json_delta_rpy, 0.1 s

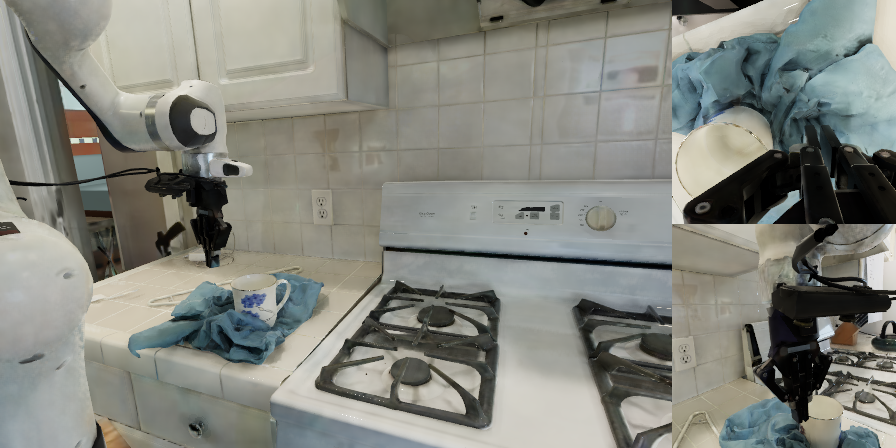R 353 249 145, -7 -1 -100, 6 100 -1, 4. Camera -29 -453 377, 72 66 -22, 67 -74 -6

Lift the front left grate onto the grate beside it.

{"arm": {"position": {"x": 0.7, "y": -14.6, "z": 1.0}, "rotation": {"roll": 0.1, "pitch": -0.3, "yaw": 1.5}, "grip": 0.22}}
